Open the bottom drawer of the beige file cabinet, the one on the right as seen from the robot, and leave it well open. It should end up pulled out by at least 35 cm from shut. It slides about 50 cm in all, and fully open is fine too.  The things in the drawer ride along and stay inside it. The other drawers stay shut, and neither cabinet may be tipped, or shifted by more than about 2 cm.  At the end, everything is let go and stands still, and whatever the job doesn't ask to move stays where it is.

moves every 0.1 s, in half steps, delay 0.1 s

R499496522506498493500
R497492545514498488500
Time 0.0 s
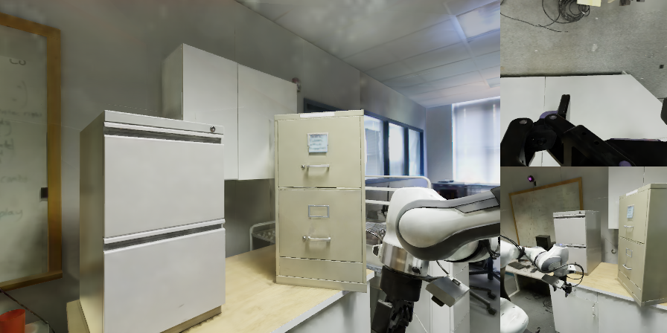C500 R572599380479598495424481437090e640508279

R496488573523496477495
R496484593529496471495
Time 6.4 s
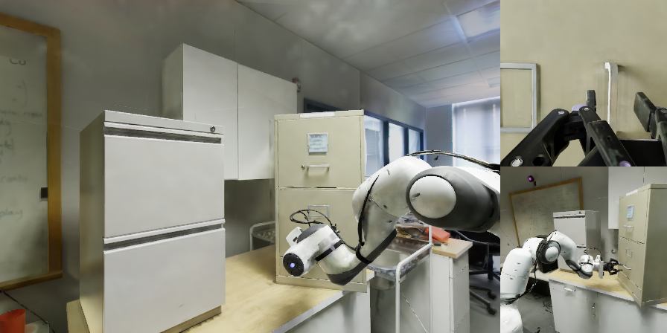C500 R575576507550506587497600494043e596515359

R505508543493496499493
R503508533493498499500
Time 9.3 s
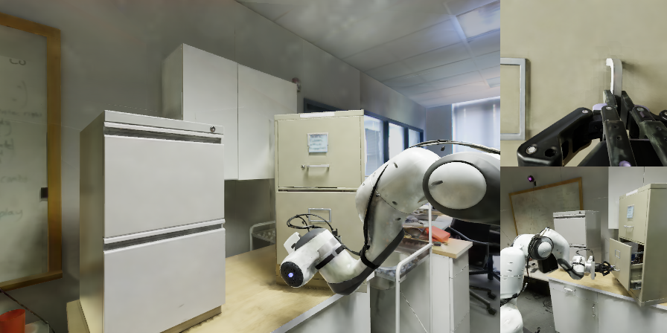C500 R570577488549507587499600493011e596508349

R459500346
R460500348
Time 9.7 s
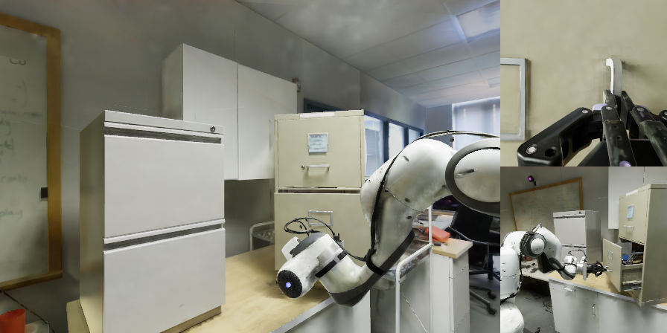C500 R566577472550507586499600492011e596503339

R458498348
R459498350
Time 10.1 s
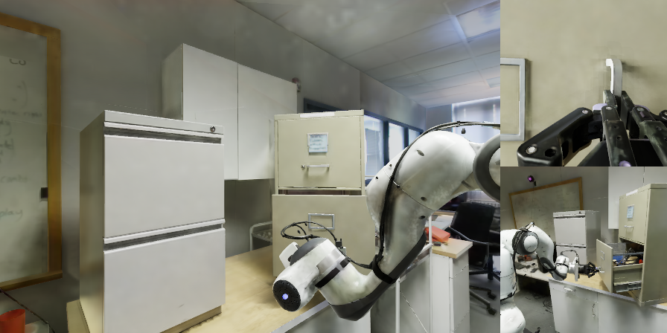C500 R563577459550508586499600492011e597501332

R459498355
R459498355
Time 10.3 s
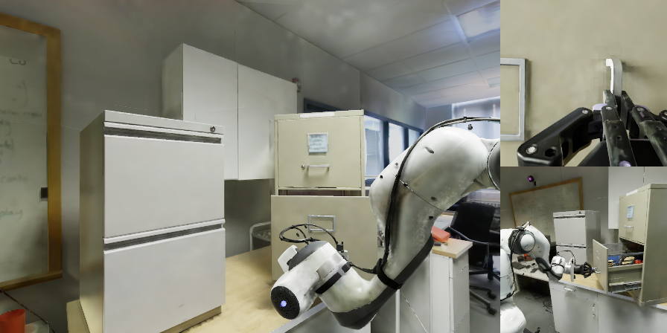C500 R561577450550508586498600492011e598499327

R459498355
R460498358
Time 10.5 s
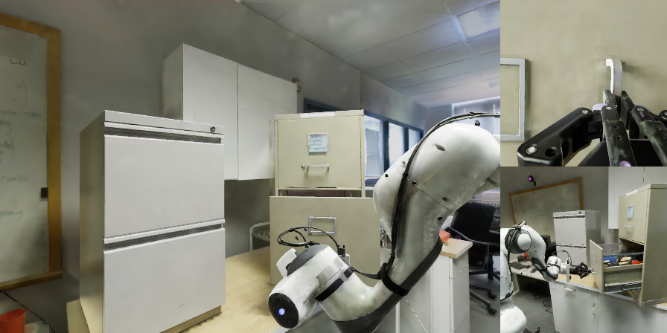C500 R560577445551508586498600492011e598499324

R458498357501494502490
R458498357501494502490
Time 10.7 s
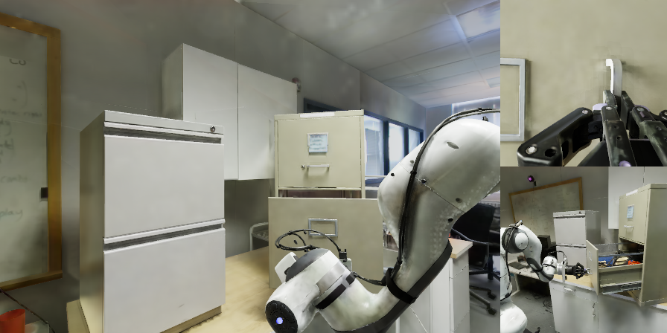C500 R558577438551508586498600491011e599498321

R464498383501494502490
R466498393501494502490
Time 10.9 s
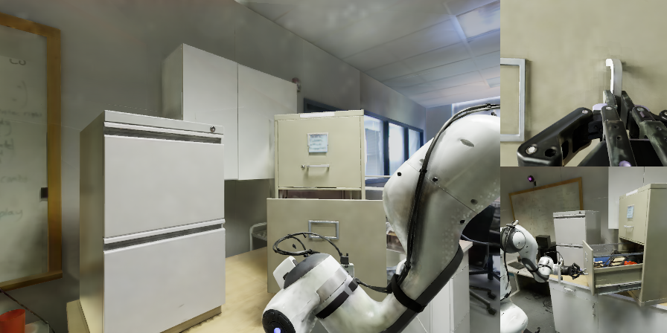C500 R556577430551508586498600491011e599498318

R468498403501494502490
R471498415501494502490
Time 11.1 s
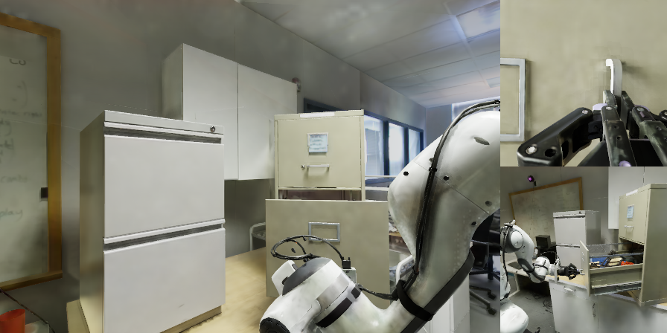C500 R555577424551508586498600491011e600497315

R474498422501494502490
R476498437501494502530
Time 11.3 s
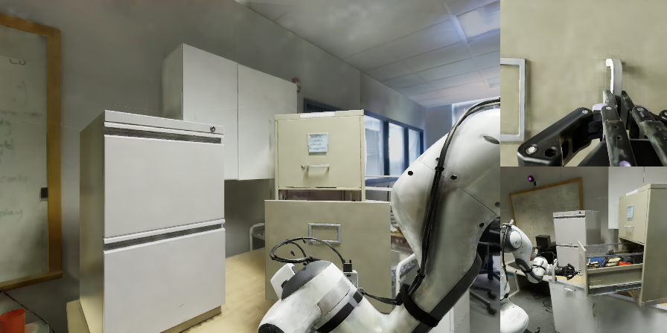C500 R554577421551508586498600491011e600497314

R480498448501494502530
R484498457501494502529
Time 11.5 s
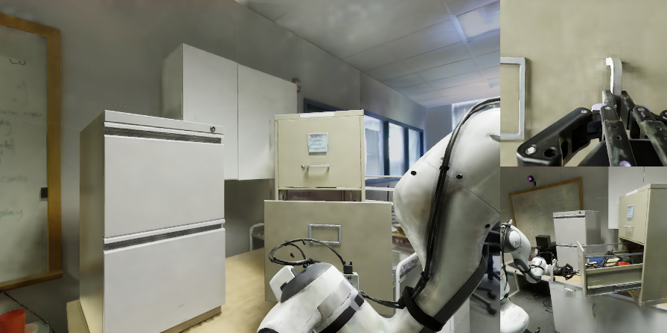C500 R552577419550508586499600491017e600497313

R505498470501500502519
R520498481501502502510
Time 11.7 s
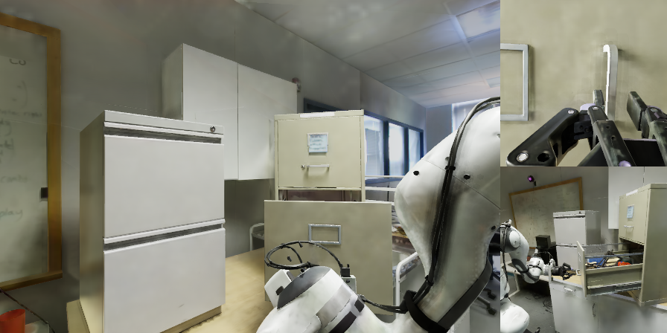C500 R548577416547509588499600491040e600497312

R524498484
R522498484
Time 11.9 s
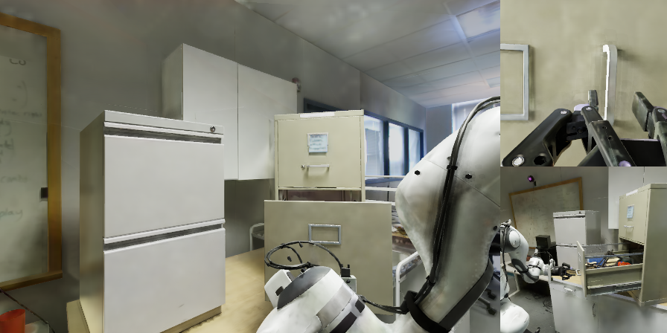C500 R549577416547509588498600491041e601497312

R514498488
R508498492
